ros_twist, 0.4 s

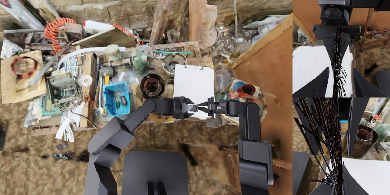R 509 -143 214, 8 89 -44, 98 -1 17, 7. L 492 -119 248, 6 -88 -47, -98 2 -18, 43. Camera 374 99 885, 25 1 -97, 4 -100 0

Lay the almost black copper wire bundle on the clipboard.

right_twist: {linear: {x: 0.000, y: 0.000, z: 0.000}, angular: {x: 0.00, y: 0.00, z: 0.00}}
right_gripper: {position: 0.000}
left_twist: {linear: {x: 0.000, y: 0.001, z: 0.001}, angular: {x: 0.00, y: 0.00, z: 0.00}}
left_gripper: {position: 0.044}
